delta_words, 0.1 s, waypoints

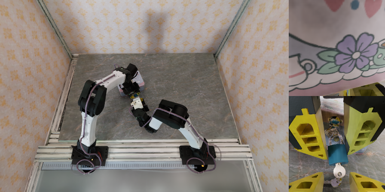R -36 934 487, -22 25 94, 92 -26 28, 28. L -52 915 521, 31 95 -2, 87 -27 40, 23. Camera 963, 1 87 49, 100 -1 0

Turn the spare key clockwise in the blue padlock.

R right 13 up 26 near 20 tipaway 1 cw 2 tipleft 2 open 1 L left 6 away 12 tipaway 2 ccw 2 close 23
